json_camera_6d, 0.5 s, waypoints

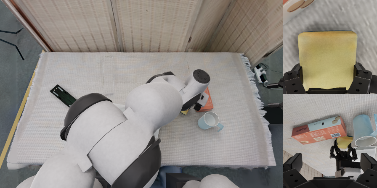R 560 7 660, -68 10 73, -29 88 -39, 85. L 229 64 874, 0 40 91, -52 78 -35, 61. Camera 852, 0 -40 -92
{"right": {"position": [0.560, 0.007, 0.660], "rotation": [0.678, 0.471, 0.564, -0.287, 0.877, -0.386], "gripper": 0.085}, "left": {"position": [0.229, 0.064, 0.874], "rotation": [0.854, 0.477, -0.208, -0.521, 0.780, -0.347], "gripper": 0.061}}

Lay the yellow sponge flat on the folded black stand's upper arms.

{"right": {"position": [0.560, 0.007, 0.660], "rotation": [0.679, 0.470, 0.564, -0.287, 0.877, -0.385], "gripper": 0.085}, "left": {"position": [0.099, 0.034, 0.818], "rotation": [0.854, 0.476, -0.210, -0.520, 0.782, -0.343], "gripper": 0.021}}
